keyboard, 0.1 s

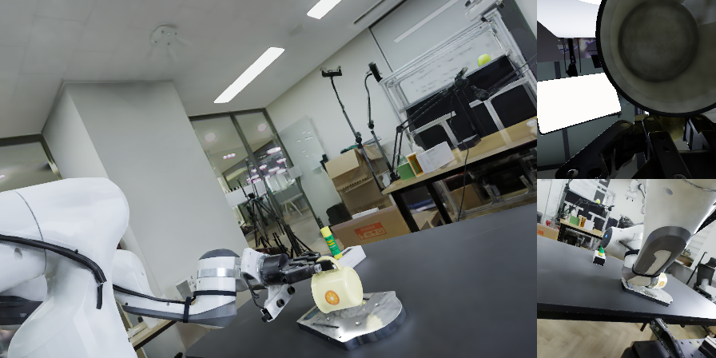R 60 192 732, 83 15 -53, 54 -1 84, 17. Camera 335, 3 -6 100, 90 44 0

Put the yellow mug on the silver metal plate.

> f2 x17
